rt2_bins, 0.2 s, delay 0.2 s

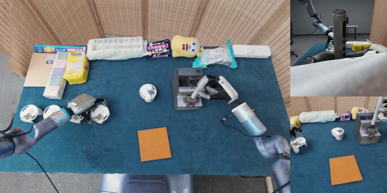R 491 -165 223, -10 99 4, 99 10 -2, 19, tips 2 99 118, -11 118 144, -13 82 82, -29 80 72, -47 77 73. L 392 259 76, -23 -59 -77, 94 -35 -1, 85, tips -2 73 143, 11 148 154, 20 77 85, 31 83 75, 48 83 70. Camera 215 17 829, 35 5 -94, 9 -100 -1

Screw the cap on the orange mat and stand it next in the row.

0 128 128 126 127 127 127 255 128 128 128 128 128 128 128 128 128 128 128 128 128 128 128 129 130 125 128 128 128 102 128 128 128 128 128 128 128 128 128 128 128 128 128 128 128
